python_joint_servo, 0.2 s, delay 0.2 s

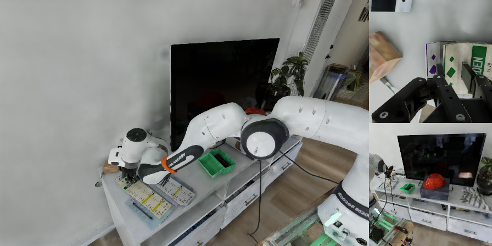R joints 38 87 16 -41 -37 145 -52, 587 -595 25, 15 -31 -94, -40 85 -35, 30. Camera 644 51 731, -42 -74 -53, -89 46 5
arm.servo_j([0.668, 1.516, 0.275, -0.709, -0.639, 2.535, -0.900])
arm.gripper.move(0.030)

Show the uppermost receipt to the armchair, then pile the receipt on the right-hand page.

arm.servo_j([0.670, 1.530, 0.278, -0.679, -0.635, 2.530, -0.910])
